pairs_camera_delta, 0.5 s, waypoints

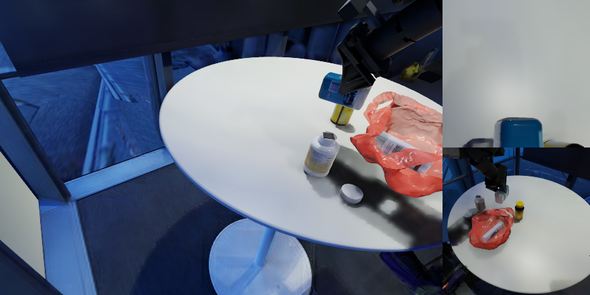R 281 -137 533, -41 23 88, 59 -67 45, 41. Camera 371, 4 -77 -64

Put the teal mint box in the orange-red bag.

position x=+80 y=+47 z=-71 rotation rx=-0.5 ry=+23.5 rz=+19.7 grip=-41
